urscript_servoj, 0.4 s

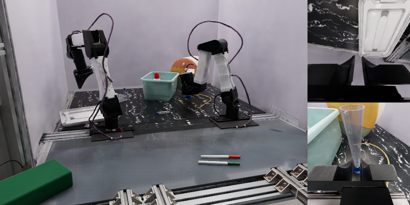R joints 40 108 26 67 63 12, 359 -199 69, 91 -40 -10, -40 -92 2, 19. L joints 27 110 104 -89 11 105, 313 462 150, 3 -21 -98, -98 -20 1, 23. Camera -997 335 456, 93 -21 -31, -22 -98 0
servoj([0.6997, 1.8785, 0.4617, 1.1700, 1.0938, 0.2067]) # right
rq_move(201) # right
servoj([0.4699, 1.9223, 1.8115, -1.5457, 0.1984, 1.8303]) # left
rq_move(190) # left

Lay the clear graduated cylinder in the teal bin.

servoj([0.6558, 1.3942, 0.8923, 0.1529, 0.9378, 0.5889]) # right
rq_move(255) # right
rq_move(191) # left
